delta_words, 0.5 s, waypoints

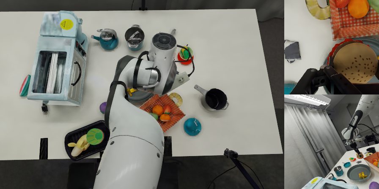R 74 756 211, 2 100 -9, -86 -3 -51, 64. Camera 920, 1 98 20, 100 -1 0

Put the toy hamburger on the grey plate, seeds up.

R left 85 down 79 away 97 tipnear 3 cw 1 tipright 1 close 40
